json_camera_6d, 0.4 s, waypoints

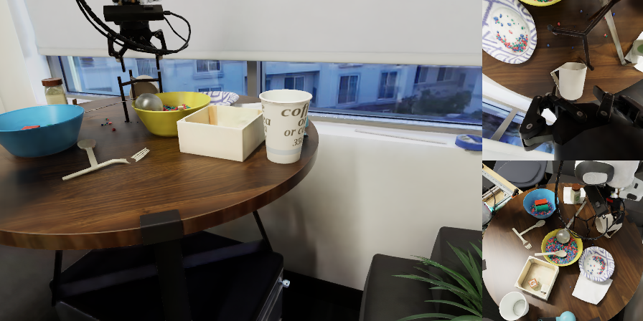R -279 -254 903, -1 83 55, -97 13 -21, 88. Camera 245, -2 -91 -42
{"arm": {"position": [-0.279, -0.254, 0.903], "rotation": [0.245, 0.538, -0.807, -0.969, 0.128, -0.210], "gripper": 0.088}}

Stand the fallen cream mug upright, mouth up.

{"arm": {"position": [-0.279, -0.191, 0.937], "rotation": [0.237, 0.512, -0.825, -0.971, 0.124, -0.203], "gripper": 0.088}}
